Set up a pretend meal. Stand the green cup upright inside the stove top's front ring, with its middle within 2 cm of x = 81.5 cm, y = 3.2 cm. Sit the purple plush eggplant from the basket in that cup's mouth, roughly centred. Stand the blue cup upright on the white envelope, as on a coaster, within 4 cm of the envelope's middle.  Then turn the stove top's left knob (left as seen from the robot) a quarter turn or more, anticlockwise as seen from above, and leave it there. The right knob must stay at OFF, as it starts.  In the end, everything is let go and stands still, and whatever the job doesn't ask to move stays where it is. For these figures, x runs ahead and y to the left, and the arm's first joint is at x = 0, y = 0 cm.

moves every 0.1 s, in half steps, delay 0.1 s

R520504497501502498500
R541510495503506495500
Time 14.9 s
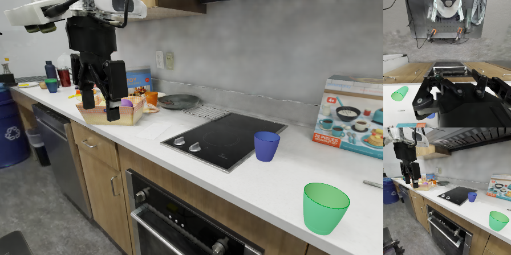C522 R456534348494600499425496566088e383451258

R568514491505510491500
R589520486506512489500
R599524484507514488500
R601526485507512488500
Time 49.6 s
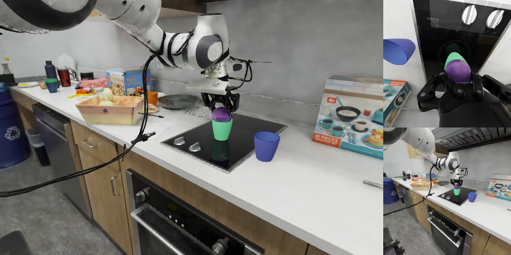C522 R528567443518596523418501557063e444483334

R506498505
R504498505
R503498504
hold
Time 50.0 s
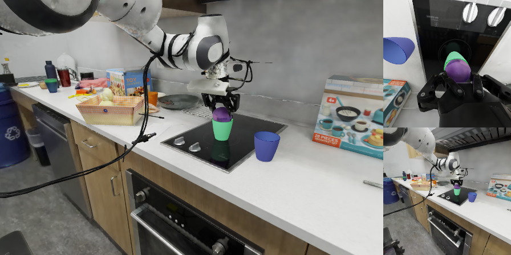C522 R528567443518596523418502557062e445484335

hold
hold
hold
hold
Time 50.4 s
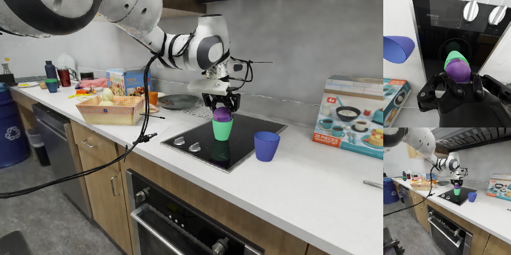C522 R529567444518595523418502557062e445484335

R497500496
R497500496
R497500496
R497500496
R497500496
hold
R499498497499500502526
R499498497499500502526
R500498500501500503526
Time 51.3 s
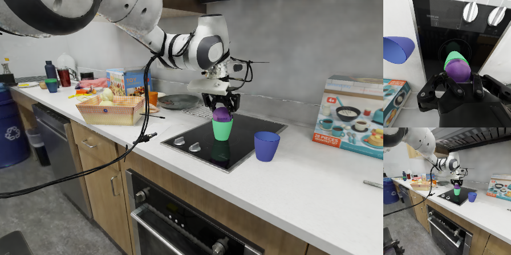C522 R528567443518596523418502557068e445484335

R500500500502500501519
R500500500502500501510
hold
hold
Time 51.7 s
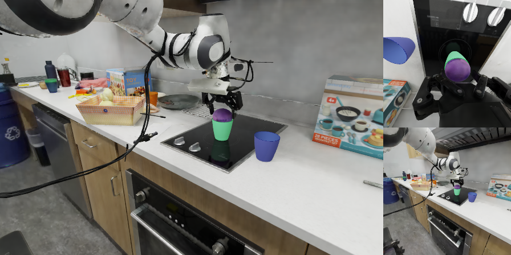C522 R529567443517596523418501558088e445483334

hold
R495482497
R491462491
R491438479
R490420468
R502432445500506500500
R512452425503510499500
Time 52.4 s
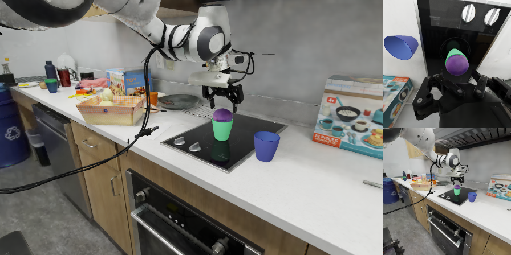C522 R530557442519595524419501558088e444480332

R524480411503514499500
R532498406504516497500
R537506409507518495500
R538508411509518496500
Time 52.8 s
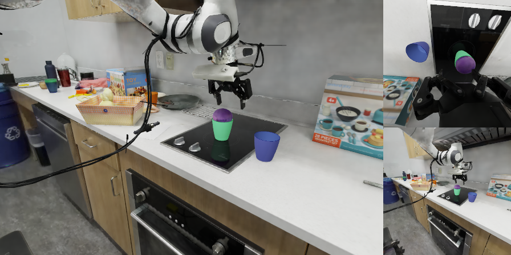C522 R536555431521595523423502563088e444474327

R537506413510518494500
R537504413510518494500
R537500413510518494500
R534500414509518496500
